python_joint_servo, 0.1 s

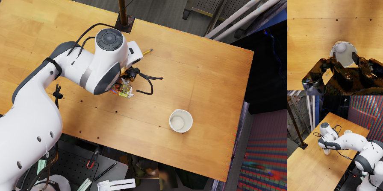R joints -4 4 -5 -125 0 128 -14, 532 -82 129, -2 0 -100, -8 100 0, 47. Camera 321 -256 1063, 19 6 -98, 39 -92 2
arm.servo_j([-0.070, 0.063, -0.083, -2.176, 0.004, 2.231, -0.249])
arm.gripper.move(0.047)

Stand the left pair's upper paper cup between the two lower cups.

arm.servo_j([-0.073, 0.078, -0.084, -2.188, 0.018, 2.275, -0.258])
arm.gripper.move(0.048)
